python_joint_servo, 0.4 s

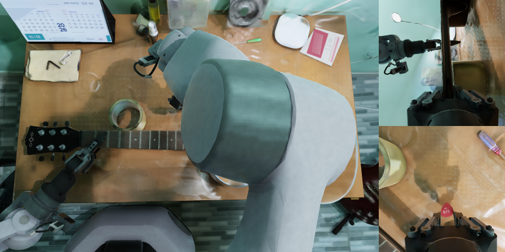R joints 40 80 -134 70 113 -35 -24, 506 -217 43, -7 -5 -100, 75 -67 -2, 25. L joints 45 -49 52 -86 45 21 -44, 413 -4 90, 77 -64 -1, -1 1 -100, 20. Camera 299 -193 869, 18 -4 -98, -1 -100 4
right.servo_j([0.696, 1.400, -2.343, 1.223, 1.972, -0.612, -0.417])
right.gripper.move(0.025)
left.servo_j([0.777, -0.856, 0.905, -1.501, 0.788, 0.360, -0.760])
left.gripper.move(0.020)

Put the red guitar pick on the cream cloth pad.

right.servo_j([0.701, 1.418, -2.333, 1.209, 1.981, -0.633, -0.425])
right.gripper.move(0.021)
left.gripper.move(0.000)
